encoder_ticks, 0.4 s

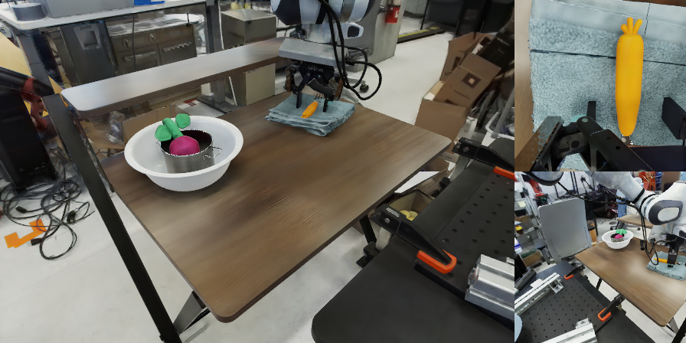R joints 18 63 -34 -83 45 135 32, 701 -105 19, 3 1 -100, 90 43 4, 64. Camera 212 476 374, 62 -51 -59, -64 -77 -1
2258,2767,1658,1108,2564,3582,2417,64

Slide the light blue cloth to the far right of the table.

2231,2803,1657,1161,2547,3549,2411,64
